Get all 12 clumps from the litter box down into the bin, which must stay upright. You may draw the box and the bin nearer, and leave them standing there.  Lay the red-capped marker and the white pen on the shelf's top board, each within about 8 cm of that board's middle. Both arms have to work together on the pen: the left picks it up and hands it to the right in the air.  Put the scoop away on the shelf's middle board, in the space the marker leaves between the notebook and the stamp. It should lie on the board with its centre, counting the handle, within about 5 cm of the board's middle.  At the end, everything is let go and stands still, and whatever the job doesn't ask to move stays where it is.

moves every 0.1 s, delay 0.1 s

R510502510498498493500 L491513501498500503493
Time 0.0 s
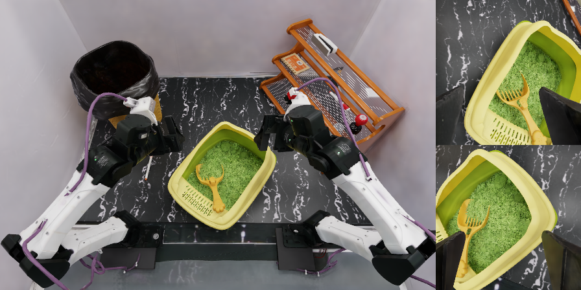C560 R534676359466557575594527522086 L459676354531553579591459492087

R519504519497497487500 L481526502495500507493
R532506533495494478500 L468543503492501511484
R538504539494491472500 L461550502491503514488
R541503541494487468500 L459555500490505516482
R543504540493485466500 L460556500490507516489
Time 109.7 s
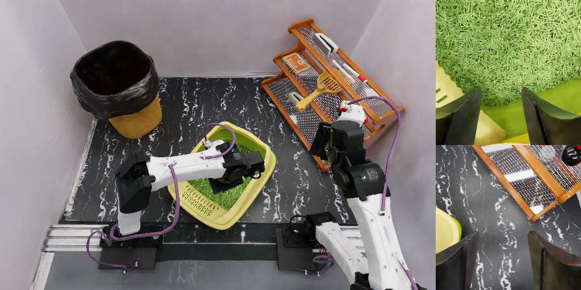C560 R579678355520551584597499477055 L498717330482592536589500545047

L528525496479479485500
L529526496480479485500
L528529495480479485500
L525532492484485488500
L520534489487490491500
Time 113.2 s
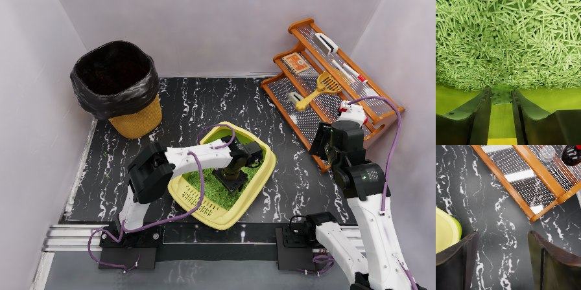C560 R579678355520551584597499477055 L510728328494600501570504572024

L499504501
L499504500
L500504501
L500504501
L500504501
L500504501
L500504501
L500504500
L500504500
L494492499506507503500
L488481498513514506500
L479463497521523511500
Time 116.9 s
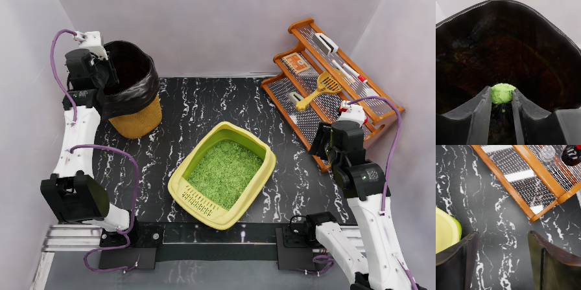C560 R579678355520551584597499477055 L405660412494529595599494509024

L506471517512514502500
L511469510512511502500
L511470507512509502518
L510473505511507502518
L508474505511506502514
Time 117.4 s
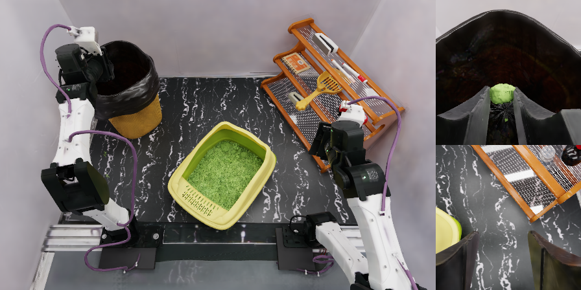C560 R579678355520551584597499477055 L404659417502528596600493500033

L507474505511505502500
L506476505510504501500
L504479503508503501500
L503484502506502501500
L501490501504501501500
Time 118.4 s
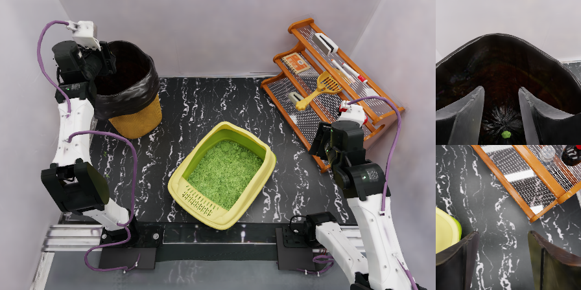C560 R579678355520551584597499477055 L405652420507518598600495493041

L500503498
L500503498
L500502498
L500503498
L500503498
L499504499
L499505500
L499506500
L500505500
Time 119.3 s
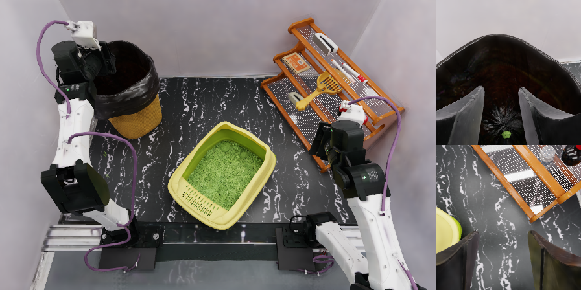C560 R579678355520551584597499477055 L406652419507517598600495493041

L500504500
hold
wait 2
L516500491498502499500
L533499482498504500500
L555496466497507500500
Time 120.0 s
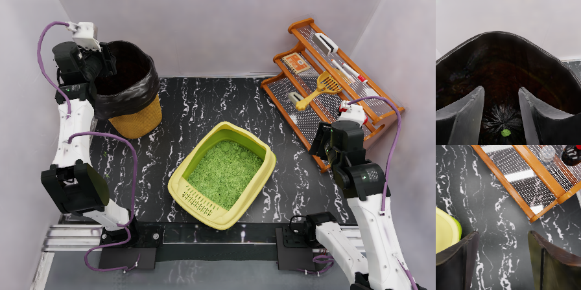C560 R579678355520551584597499477055 L406653418507519598600495494041

L574492456497510500500
L580491450496511500505
L577497449494509500505
L572514451489508501505
L569531453484506502500
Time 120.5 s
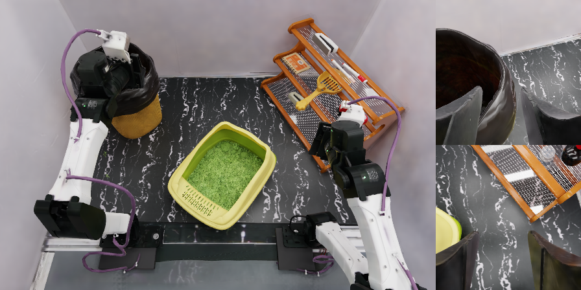C560 R579678355520551584597499477055 L433648403522519596598497478045

L564548455480505504500
L560558456477503506500
L556563456476502507500
L554562456477502508500
L554563457477502508500
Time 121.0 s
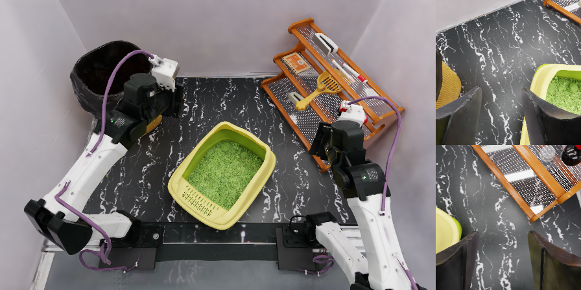C560 R579678355520551584597499477055 L465661380536540584592498461046

L556566458477502509500
L558569458476502510500
L558569456476502511500
L557566456477502510500
L557559456478502509500
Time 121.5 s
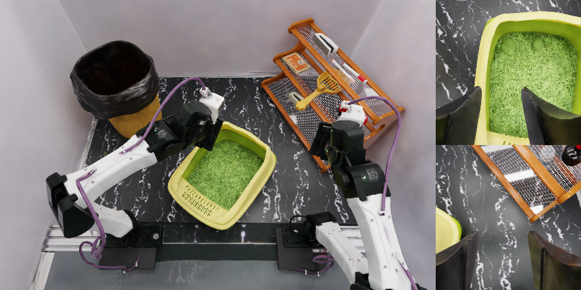C560 R579678355520551584597499477055 L489684361539565565586498450046

L553545462482501507500
L549534467485500504500
L537524476489499502500
L527518482491498501500
L516509489493498501500
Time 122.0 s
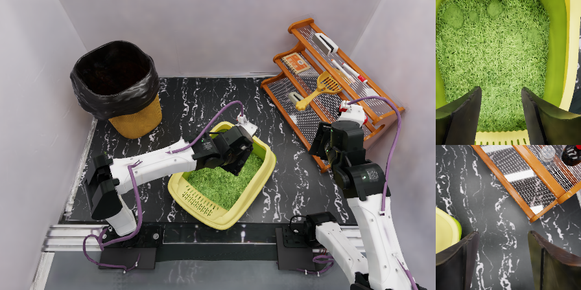C560 R579678355520551584597499477055 L506700348535580549583498445046

L511503494495498500500
L508501496496498499500
L506502496497498500500
L506502496497499500500
L506502497
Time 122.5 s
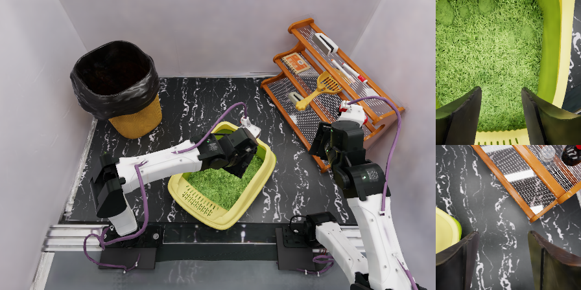C560 R579678355520551584597499477055 L508702346534582547584496446046

L506502497
L504503498
L502502498
hold
hold
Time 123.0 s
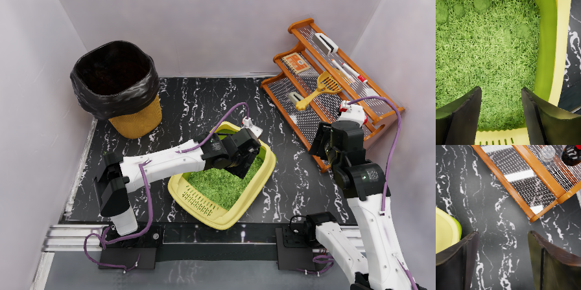C560 R579678355520551584597499477055 L510703345533583545584495446046

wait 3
L500515501500499499500
L500530502
L500553502
L499569501499499499500
L503571501500499497500
L507568501500498495500
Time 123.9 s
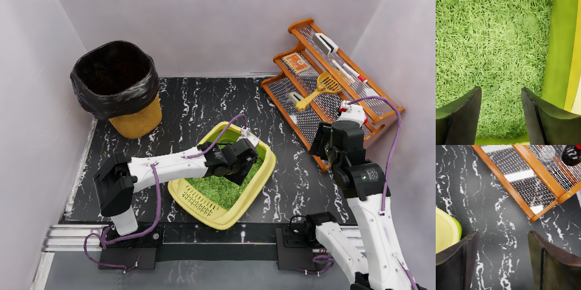C560 R579678355520551584597499477055 L508714344531584544584496447046

L509553500502498493500
L509540499502499493500
L508526498503499493500
L506519499502499494500
L503513500502499496500
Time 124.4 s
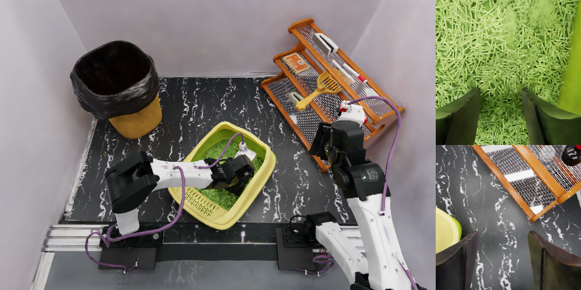C560 R579678355520551584597499477055 L509736342533584543585494447046

L500510500
L498508500
L496508499
L494508499501499501494
L493509499500499501494
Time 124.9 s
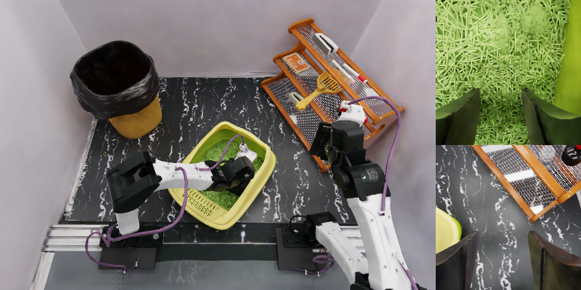C560 R579678355520551584597499477055 L511737342536583544585492447046

L494507499500500501488
L497504501501500500491
L499501502501500500494
L498501501
L497501500
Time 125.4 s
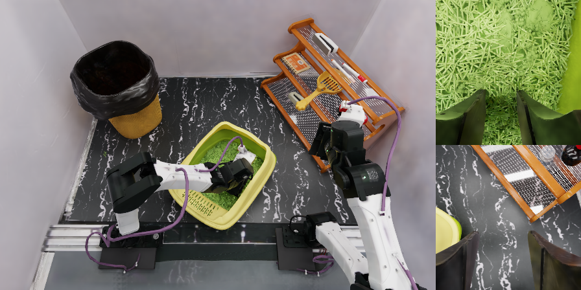C560 R579678355520551584597499477055 L510738342536582544585492448033

L497501500
L497502500500500501494
L497502500500500501494
L497502500499500501488
L498501499499500501488
L499501498499501501488
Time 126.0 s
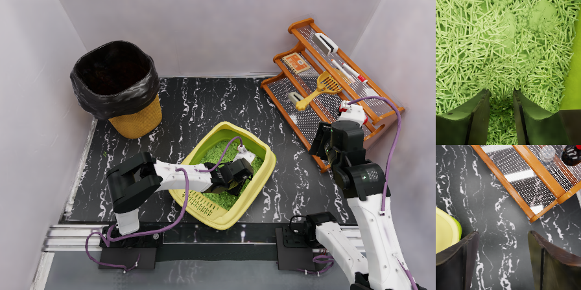C560 R579678355520551584597499477055 L509739343535582546585493448022

L500501497498501500490
L499501498498501500493
L499501498499500500495
L500501497499501500495
L500501497499501500495
